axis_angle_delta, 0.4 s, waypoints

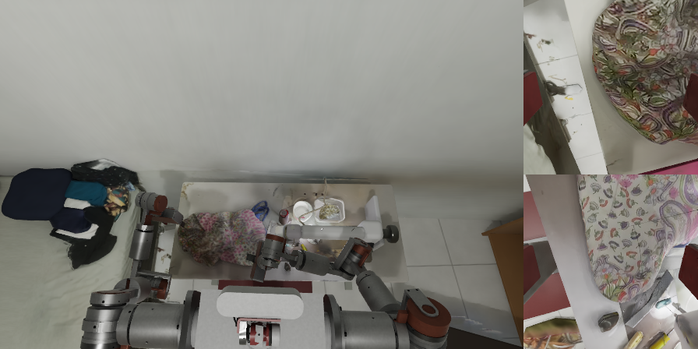R 254 37 162, 21 18 -96, 96 -21 17, 84. L 419 445 103, -3 -15 -99, -14 -98 15, 84. Camera 28 -12 1475, 44 3 -90, 4 -100 -1

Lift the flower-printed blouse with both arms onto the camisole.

right position: -0.9 3.2 -7.0; rotation: -0.05 -0.03 1.00 6.3
left position: -0.4 0.4 -1.5; rotation: -0.77 -0.20 -0.61 1.4
